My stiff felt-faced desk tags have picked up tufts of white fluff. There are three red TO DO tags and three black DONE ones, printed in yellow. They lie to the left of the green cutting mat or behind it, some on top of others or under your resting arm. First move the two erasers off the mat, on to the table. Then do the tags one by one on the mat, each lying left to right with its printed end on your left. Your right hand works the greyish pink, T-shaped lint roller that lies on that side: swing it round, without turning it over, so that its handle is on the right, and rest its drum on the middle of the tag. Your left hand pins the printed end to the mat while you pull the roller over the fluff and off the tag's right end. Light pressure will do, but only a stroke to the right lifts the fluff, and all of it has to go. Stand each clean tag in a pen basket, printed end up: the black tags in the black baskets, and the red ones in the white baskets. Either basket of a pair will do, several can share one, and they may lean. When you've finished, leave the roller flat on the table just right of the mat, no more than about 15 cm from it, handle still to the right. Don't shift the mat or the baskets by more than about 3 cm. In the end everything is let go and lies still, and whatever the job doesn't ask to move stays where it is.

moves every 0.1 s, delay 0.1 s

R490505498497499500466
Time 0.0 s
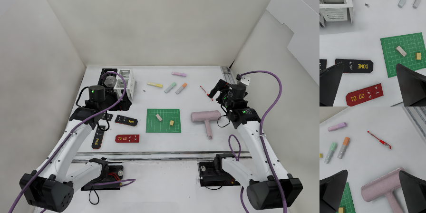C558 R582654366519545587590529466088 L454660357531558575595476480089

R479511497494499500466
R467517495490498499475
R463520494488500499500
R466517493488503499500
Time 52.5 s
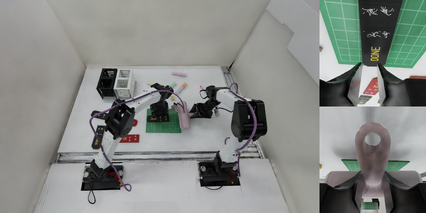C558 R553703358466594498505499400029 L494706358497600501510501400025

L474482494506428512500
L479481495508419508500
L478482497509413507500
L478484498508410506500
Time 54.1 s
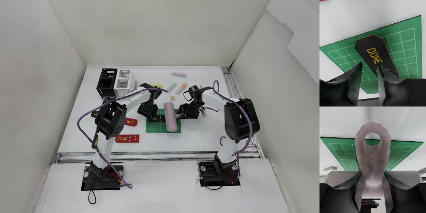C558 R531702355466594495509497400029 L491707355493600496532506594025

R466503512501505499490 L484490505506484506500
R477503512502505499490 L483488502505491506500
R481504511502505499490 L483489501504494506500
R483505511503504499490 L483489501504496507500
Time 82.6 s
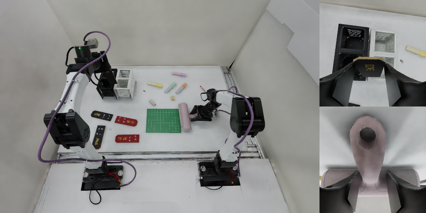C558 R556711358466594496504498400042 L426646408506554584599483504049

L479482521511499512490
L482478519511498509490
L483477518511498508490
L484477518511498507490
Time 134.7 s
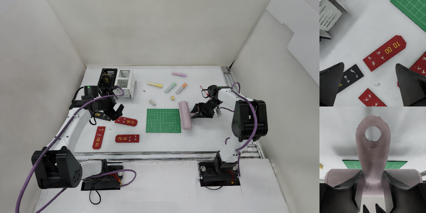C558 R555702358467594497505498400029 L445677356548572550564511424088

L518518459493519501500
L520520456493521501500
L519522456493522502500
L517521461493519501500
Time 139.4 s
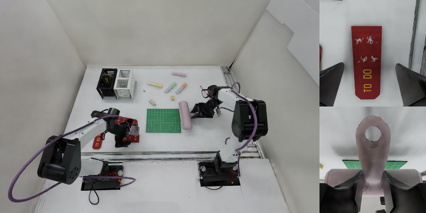C558 R555702358467594497505498400029 L458709322554584498501496400088

L501505503
L501503502
L501502502
L500503501
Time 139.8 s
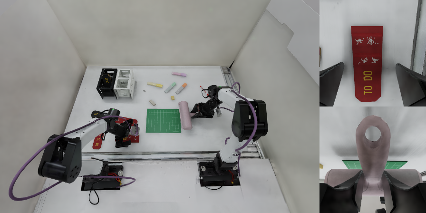C558 R555702358467594497505498400029 L458710322554584498501497400088

hold
hold
hold
hold
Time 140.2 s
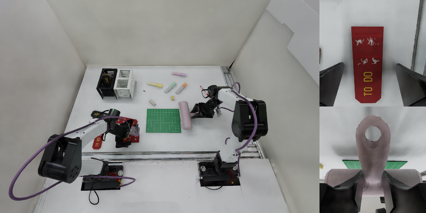C558 R555702358467594497505498400029 L459711322554584499501497400088

L500500500500500500460
L500500499500500500460
L500500499500500500463
L499500499500500500490
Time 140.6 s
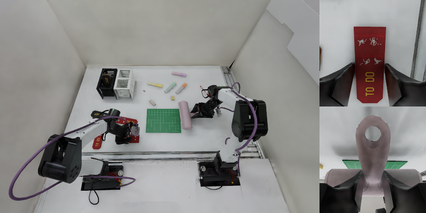C558 R555702358467594497505498400029 L459711323554584499502498400050

L499500499500500500491
L500500499500500500491
L500500499500500500492
L500492499
L500484499
L507470505
L515457512
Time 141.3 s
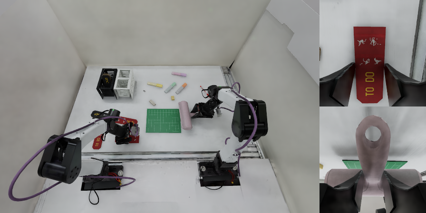C558 R555702358467594497505498400029 L459710322554584499502497400049

L527458523
L533467525
L535479524
L524490519498498502490
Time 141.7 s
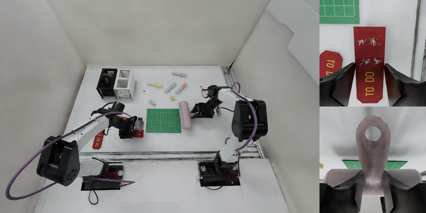C558 R555702358467594497505498400029 L467699327556583499499499400049

L524493524500497503490
L527494528502497502490
L535493536503497502490
L530493532505498501490
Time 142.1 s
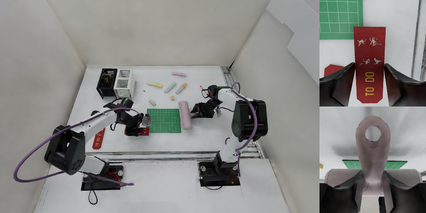C558 R555702358467594497505498400029 L475699331555584494499494400049

L530493534505497501490
L531493534505497501490
L538493539505497501490
L531494534506498501490
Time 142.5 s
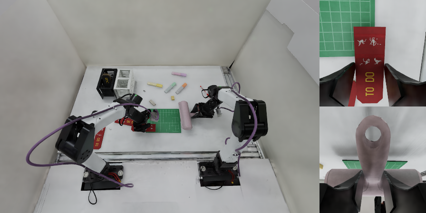C558 R555702358467594497505498400029 L485699337554584494499493400049

L531495532506498501490
L531495533505497500490
L538495538505497500490
L539500538505498500490
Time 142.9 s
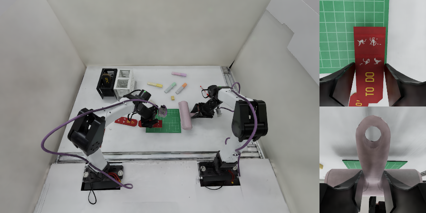C558 R555702358467594497505498400029 L495699344554584494499493400049

L536503534505498501490
L528504529505498501490
L522505526506498500490
L517505523506498500490
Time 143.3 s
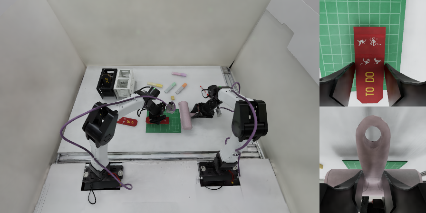C558 R555702358467594497505498400029 L504703350553584493499493400049

L515505522506498500490
L512504520506498499490
L509503518506498499490
L507501516507498499490
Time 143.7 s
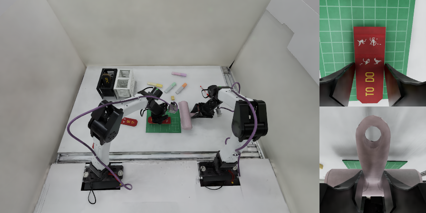C558 R555702358467594497505498400029 L507706352553585493499493400049

L505502514506499500490
L504506512505499500490
L502506510504499501490
L502508510504499501490
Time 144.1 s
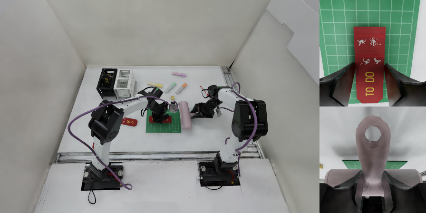C558 R555702358467594497505498400029 L508707354554584495500495400049

L501509509504499501490
L501507508504499501490
L500506508504499501490
L501504508504499501490
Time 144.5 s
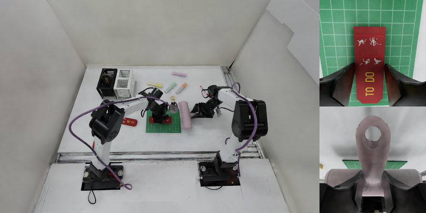C558 R555702358467594497505498400029 L508708354554584495500495400049

L501502509504499501490
L501502509504499501490
L501502508503499501490
L501502508503499501490
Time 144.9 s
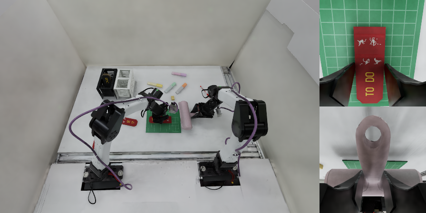C558 R555702358467594497505498400029 L508709354554584496500495400049

L501501506
L501499505
L501498504
L501498503
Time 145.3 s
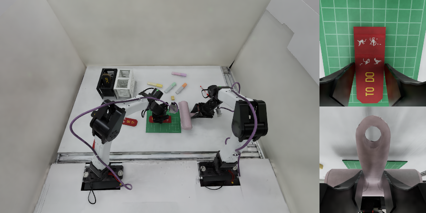C558 R555702358467594497505498400029 L508710355554584498500497400049

L501498502
L501498502
L501498501
L501498501
L501498500
L501498500
hold
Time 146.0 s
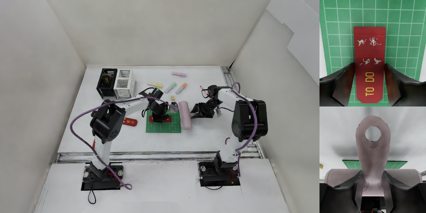C558 R555702358467594497505498400029 L508710356553585499501498400049

hold
hold
L500499499500500500520
L500498499500500500520
L500492499500500500517
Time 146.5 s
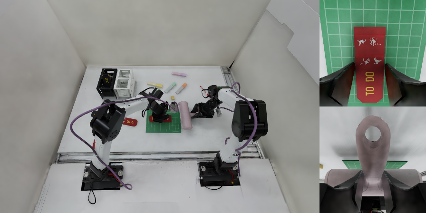C558 R555702358467594497505498400029 L508709356553584499501498400059

L500485499
L492476499500499506500
L484469498500498513500
L476474497500497520460
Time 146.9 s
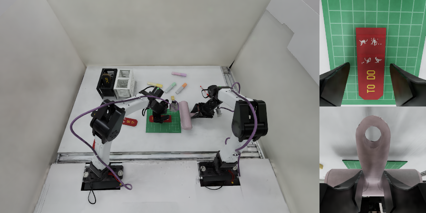C558 R555702358467594497505498400029 L509706357552585499501498400068

L470484496499496525460
L464496493498495529467
L460505492497495531494
L458511491496494533500
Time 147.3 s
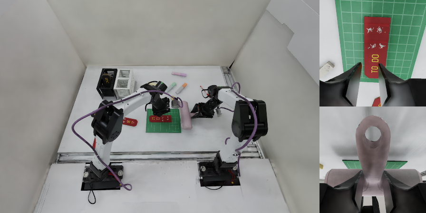C558 R555702358467594497505498400029 L505699359536593503504502400026

L457510491496494533500
L458507493497494533500
L458504494497494533500
L458502494497493533500
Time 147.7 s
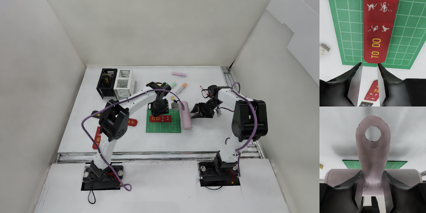C558 R555702358467594497505498400029 L498701359514599503507502400025

L457502493497493533500
L464500492499471525500
L472499491502450517500
L480497492506431509500
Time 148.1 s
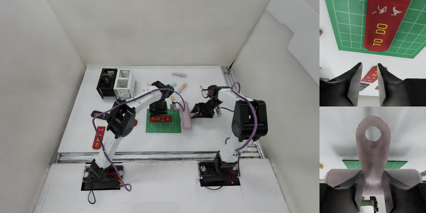C558 R555702358467594497505498400029 L490702359487599502519504402025

L485497492509421505500
L484498494510415504500
L485500496510412503500
L488500497511411503500
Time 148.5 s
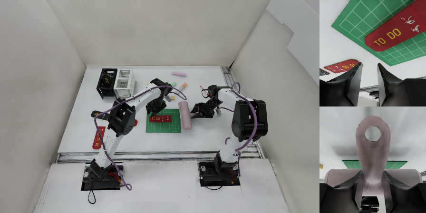C558 R555702358467594497505498400029 L489702358484599500576512437025

L490499497512411503500
R490500500 L490499496512410503500
R480499500 L490495497514410502500
R467499501 L492488502517415501500
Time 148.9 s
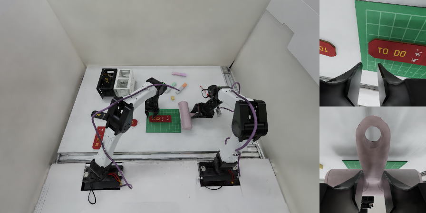C558 R555702358467594497505498400029 L488704357483598495599517502025

R455498502 L493485505518420501500
R458498504 L494486507516433501500
R458497507502503500490 L492491507514436501500
R457496510502504501490 L490494506512436502500
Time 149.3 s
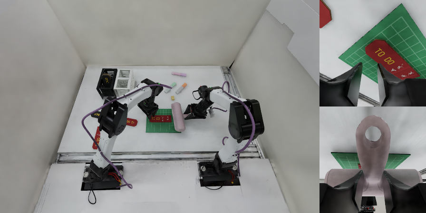C558 R543702355467594494508497400029 L488703356486599497565512575025

R458496512503504501490 L488495504511440502500
R457497512503503501490 L488497504509456502500
R461498512503504500490 L489500503507473502500
R464498513503504500490 L489503502505485502500
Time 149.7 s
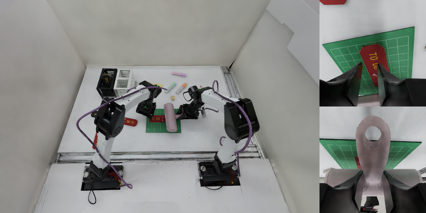C558 R531702355467594493508496400029 L488704357487599498522505597025

R474498513503504500490 L489502500503492503500
R479500513504504500490 L489502499502495503500
R483501513504503500490 L489501499502497503500
R482502512504502500490 L489503497501498503500
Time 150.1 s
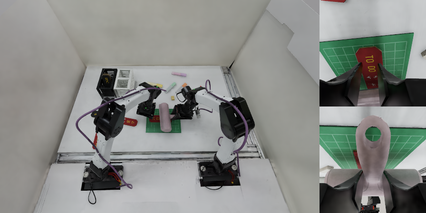C558 R524703355467594493506495400029 L488706358487599499514503599025

R482502511504501500490 L488503496501499504500
R484501512504502500490 L488502496501499504500
R486500512505502500490 L488503496500499504500
R486501512505502500490 L487504496500499504500
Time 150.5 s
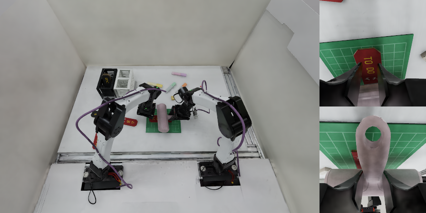C558 R521704355467594492506494400029 L488707358488599500513502599025

R486501512505501500490 L487504495500499504500
R487501512505501500490 L487505495500499504500
R489500512505501500490 L487503495500499504500
R492498512505501501490 L487501496500499504500
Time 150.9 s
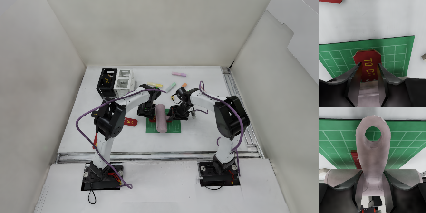C558 R518706355468594493505494400029 L488708358488599500513502599025

R493497512505501501490 L487500495500499504500
R493497511505501501490 L487500495499499505500
R493497510504501501490 L487500495499499505500
R494497509504500500490 L488498496500499504500
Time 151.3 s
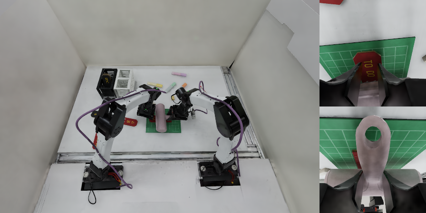C558 R518706356467594494505495400029 L488709358488599500513501599025

R495498507 L490498496499499503500
R498499504 L492497496
L496494499
L498495501
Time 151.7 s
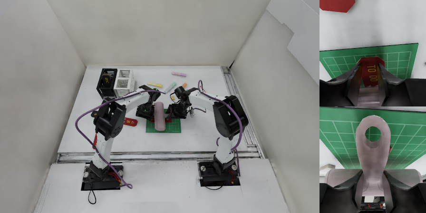C558 R516705358467594497505499400029 L485709357484599499513503599025

L499497501
hold
hold
hold
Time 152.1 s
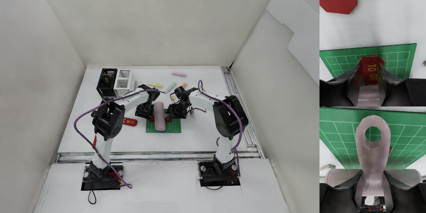C558 R516705358467594497505499400029 L485708357484599499512503599025

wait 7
L501503501
L502505501
L501509501
L500512501
L499517500
L496521498
R500504500 L495523497
R500509500 L496522499
